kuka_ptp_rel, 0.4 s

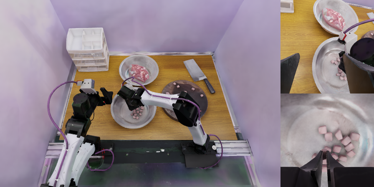R joints 60 121 93 -39 16 29, 256 90 52, 41 20 -89, 46 -89 1, 7. L joints -11 30 36 -19 4 -17, 251 236 247, 94 -25 -25, -17 -94 30, 86. Camera -169 45 965, 50 -1 -87, -1 -100 0

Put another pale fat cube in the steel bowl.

R: PTP_REL {A1 0.01, A2 -0.01, A3 0.26, A4 0.00, A5 0.26, A6 0.13}
R: GRIP(0.0)
